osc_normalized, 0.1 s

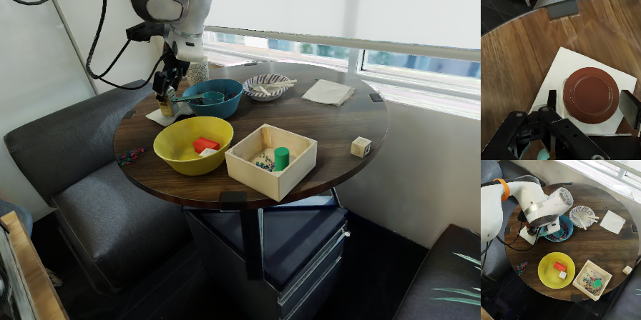R 587 143 72, -21 49 -85, 92 40 0, 68. Camera 230 -574 386, 51 61 -61, 71 -70 -12

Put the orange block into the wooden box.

[0.004, -0.009, 0.016, 0.000, 0.000, 0.000, -0.55]
